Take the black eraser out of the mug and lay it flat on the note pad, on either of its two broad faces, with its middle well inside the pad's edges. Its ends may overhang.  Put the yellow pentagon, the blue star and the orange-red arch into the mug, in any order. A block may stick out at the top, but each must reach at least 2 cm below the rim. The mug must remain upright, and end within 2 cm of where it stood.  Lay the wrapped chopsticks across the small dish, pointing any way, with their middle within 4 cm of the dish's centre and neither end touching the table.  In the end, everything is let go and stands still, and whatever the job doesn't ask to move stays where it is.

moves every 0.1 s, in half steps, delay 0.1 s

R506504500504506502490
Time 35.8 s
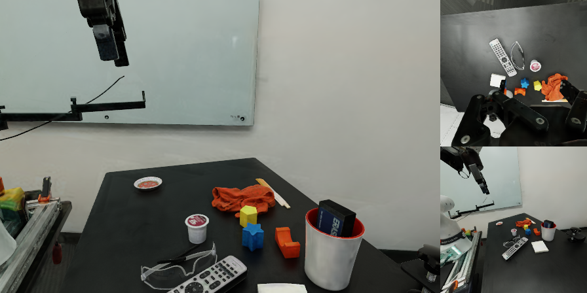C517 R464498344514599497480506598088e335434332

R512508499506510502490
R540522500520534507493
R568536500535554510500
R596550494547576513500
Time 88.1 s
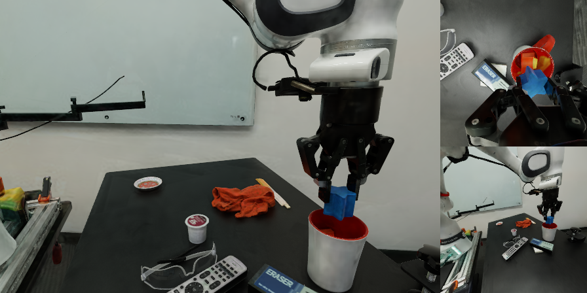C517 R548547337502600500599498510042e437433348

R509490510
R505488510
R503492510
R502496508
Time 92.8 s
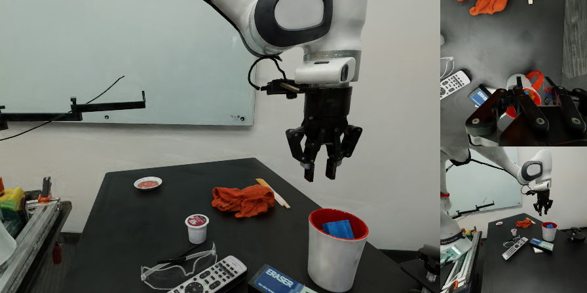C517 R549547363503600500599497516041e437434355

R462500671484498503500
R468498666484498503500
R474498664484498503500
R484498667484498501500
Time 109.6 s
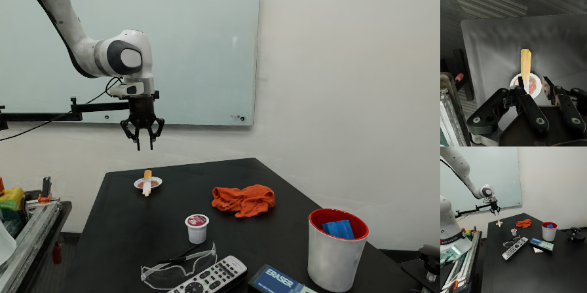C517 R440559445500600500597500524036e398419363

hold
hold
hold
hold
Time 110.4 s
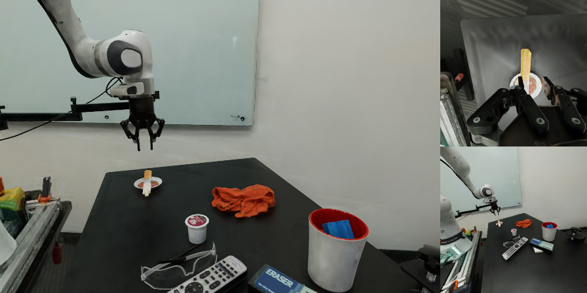C517 R440559444500600500597500524036e398419363

hold
hold
R502500504
R502500504
done
